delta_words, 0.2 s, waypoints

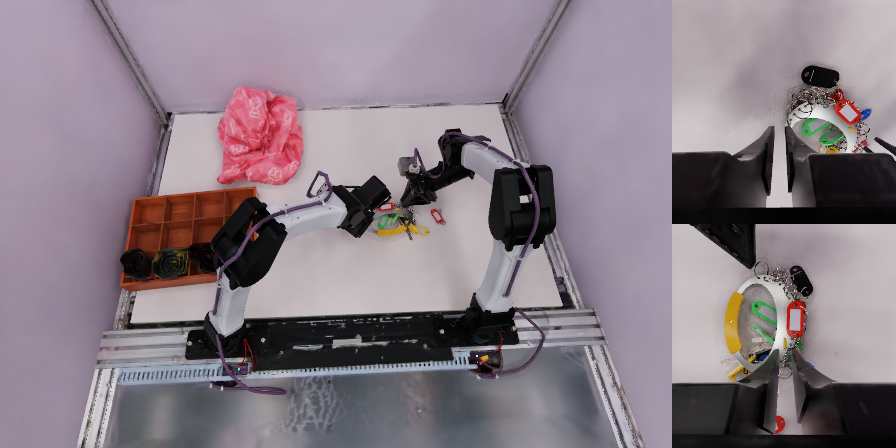R 187 881 535, -80 59 -11, -13 1 99, 15. L 67 910 474, 2 90 44, 61 -37 71, 12. Camera 947, 0 89 47, 100 0 0

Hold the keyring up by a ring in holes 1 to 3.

R tipaway 0 open 1 L right 2 up 8 away 2 tipaway 1 tipright 1 close 1
